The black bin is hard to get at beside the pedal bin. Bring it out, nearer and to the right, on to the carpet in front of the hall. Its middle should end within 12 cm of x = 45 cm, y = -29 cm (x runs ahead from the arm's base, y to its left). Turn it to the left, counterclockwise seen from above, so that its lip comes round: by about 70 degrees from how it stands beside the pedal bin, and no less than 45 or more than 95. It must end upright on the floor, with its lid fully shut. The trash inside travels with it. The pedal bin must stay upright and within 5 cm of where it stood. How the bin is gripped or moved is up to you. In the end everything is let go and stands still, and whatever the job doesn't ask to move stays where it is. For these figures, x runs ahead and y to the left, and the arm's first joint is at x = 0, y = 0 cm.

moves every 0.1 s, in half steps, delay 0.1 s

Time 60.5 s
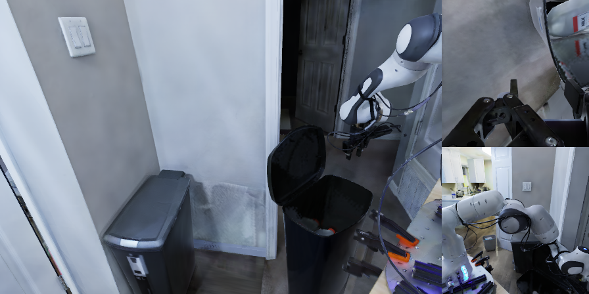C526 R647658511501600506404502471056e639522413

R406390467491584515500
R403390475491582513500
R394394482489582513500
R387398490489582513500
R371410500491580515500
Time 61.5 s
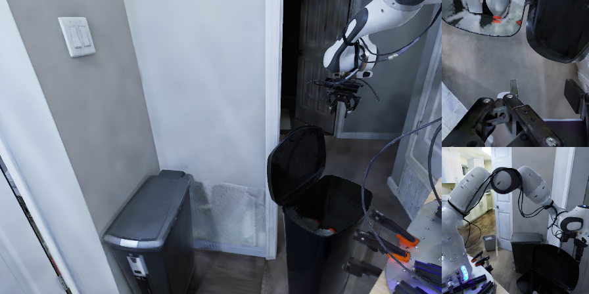C526 R624608518498599512428490569056e622490404

R337568513489528509500
R350590506489514507500
R386590503488506505500
R416582500490502505500
R436570500490500505500
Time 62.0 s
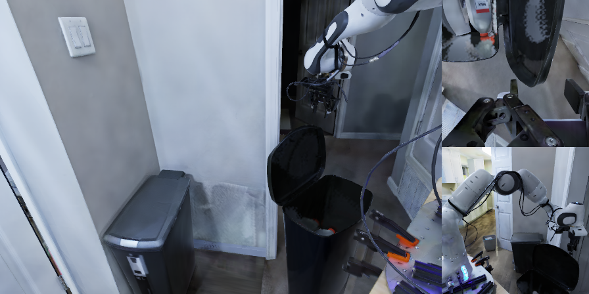C526 R606609520498599512441489580056e613493405

R444560499490498505500
R442556497490498505500
R437558496491498507500
R442554497492498505500
R456546502494498505500
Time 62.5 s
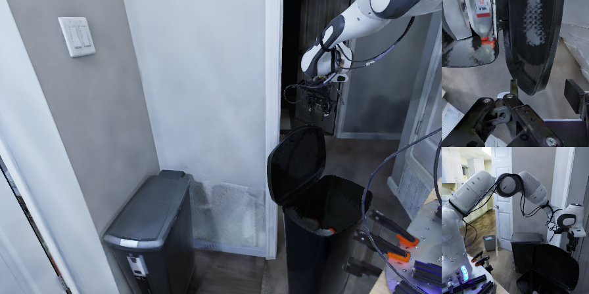C526 R602612520497599510441490580056e612496406

R476530504
R495514507
R505502506
R506494503
R506492499
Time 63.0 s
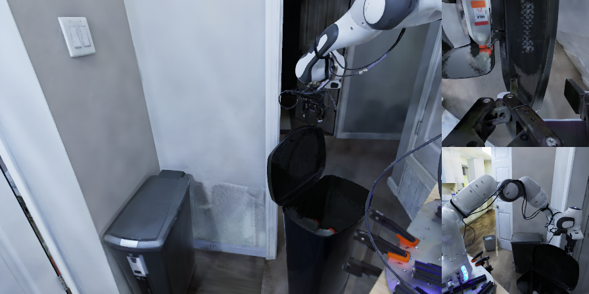C526 R598618520496600508441491580056e610501408

R504494496
R501498494
R499498492
R497498492
R499498492
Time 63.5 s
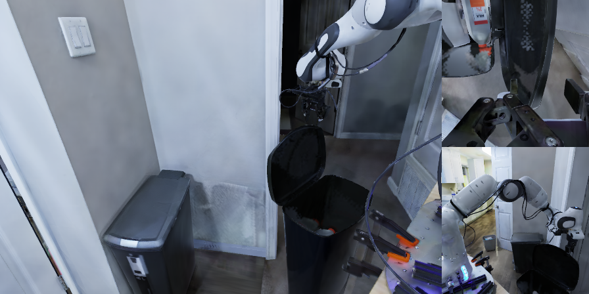C526 R598617521495600508441491581056e611501408

R501498494
R501498494
R501498494
R501498494
R502496496
R502496498
R500496498
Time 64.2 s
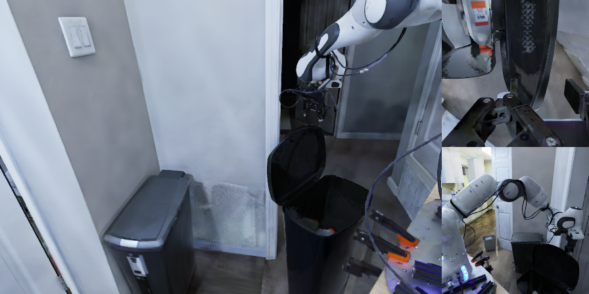C526 R598618520495600508441491581056e611501408

hold
hold
hold
hold
hold
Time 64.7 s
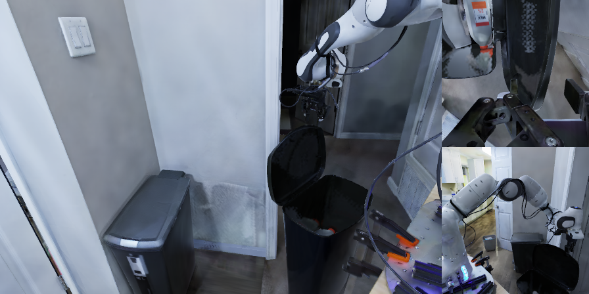C526 R598617519495600507441491580056e611500408

R507520515502504500500
R512538525502508500500
R513552527502510500500
R511564531502512500500
R512552519503508508500
R514536505505506516500
R528520479505500530500
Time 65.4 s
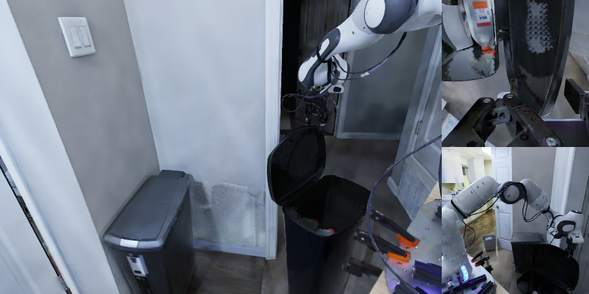C526 R601623519494600507444491582056e614503409

R542508452504494540500
R561504418503488552500
R573500395504484560500
R581508376504478566500
R586518367507474570500
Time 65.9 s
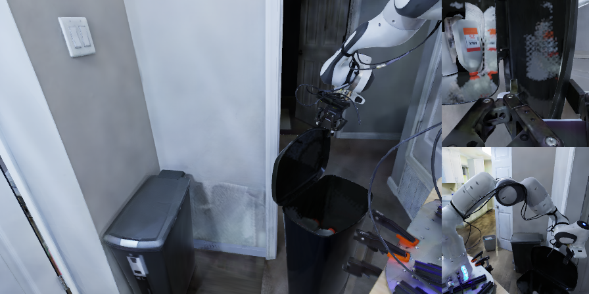C526 R609627509464593507444472578056e632499407

R584536366507468572500
R578550372507464574500
R570572391510464569513
R564590410516466567513e614646489
R556616429527476554523
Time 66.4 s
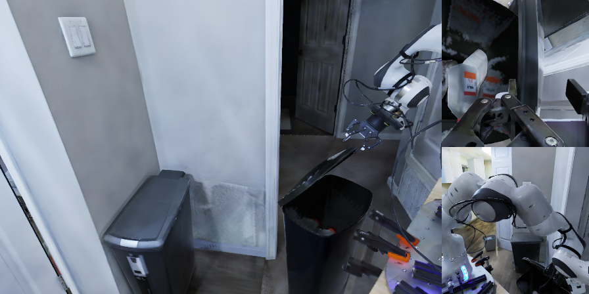C526 R626633480427568495445445563064e663503399

R555638443536484541514
R550658453536490525518
R544668458534492515509
R546668472526492504500
R548672479521494492500
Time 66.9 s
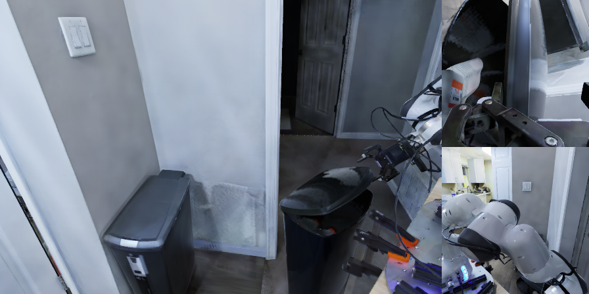C526 R634656465414551498453423542087e677525396

R543664490517494486500
R540654496515496485500
R532638501513498485500
R528626503509498485500e463594513
R524596504505498487500e463572515
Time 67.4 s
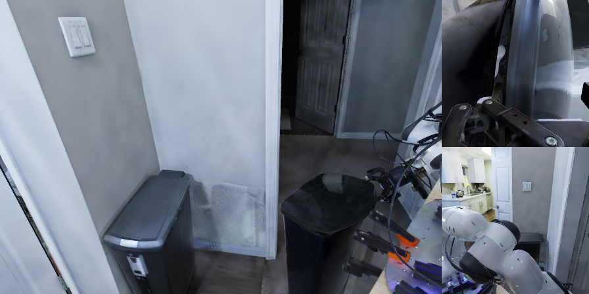C526 R638678461416555502449420531087e678542395

R521568506501498490500
R519546508499500490500
R517534508497502492500
R517530506497502494500
R516530502497502494500
